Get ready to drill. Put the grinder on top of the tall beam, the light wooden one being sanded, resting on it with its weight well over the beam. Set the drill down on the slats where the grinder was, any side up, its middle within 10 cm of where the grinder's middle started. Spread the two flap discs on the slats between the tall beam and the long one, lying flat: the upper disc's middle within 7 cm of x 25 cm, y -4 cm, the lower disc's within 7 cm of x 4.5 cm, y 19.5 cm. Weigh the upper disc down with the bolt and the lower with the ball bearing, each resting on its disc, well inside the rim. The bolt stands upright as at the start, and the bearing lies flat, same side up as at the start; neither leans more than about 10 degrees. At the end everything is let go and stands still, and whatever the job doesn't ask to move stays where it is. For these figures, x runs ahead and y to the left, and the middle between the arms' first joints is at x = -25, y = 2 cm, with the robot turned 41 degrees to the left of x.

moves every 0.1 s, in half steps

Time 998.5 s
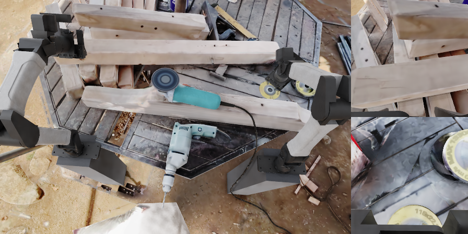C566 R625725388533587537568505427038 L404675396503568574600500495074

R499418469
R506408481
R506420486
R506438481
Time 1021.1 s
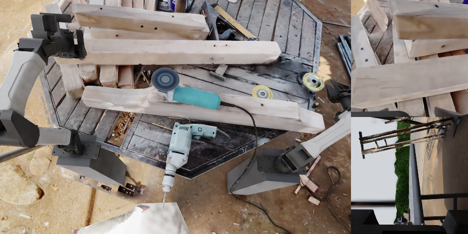C566 R698727396489503599501600497036 L404675396503568574600500495074

R493498504
R495500503
R496502500
hold
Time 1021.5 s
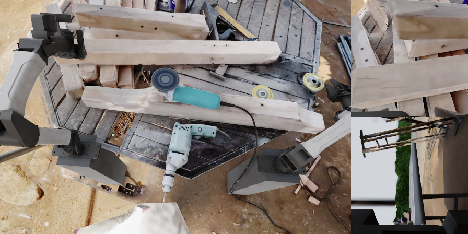C566 R697726397488502599502600498036 L404675396503568574600500495074

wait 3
R487502500
R477502503
R480498504
R482488509
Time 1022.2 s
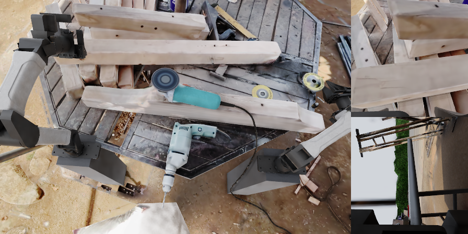C566 R693729396486504599499600496036 L404675396503568574600500495074

R487480509504502495500
R489478508504502495500
R495476507506504495500
R496474509505504493500
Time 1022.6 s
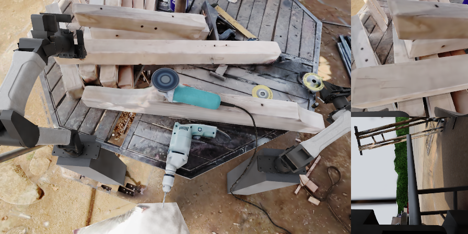C566 R690730397485504599498600496036 L404675396503568574600500495074

R496472509505506493500
R494474510503504494500
R492470511503504494500
R494472510503502494500
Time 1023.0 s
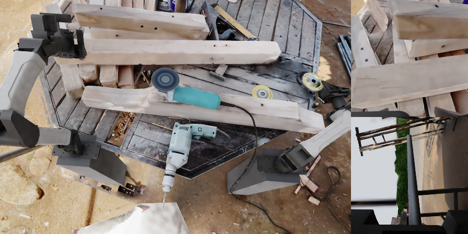C566 R688730397487503599498600497036 L404675396503568574600500495074

R497472508503502494500
R502472508503502494500
R504472507503502494500
R504472507503502494500
R504472507503502494500
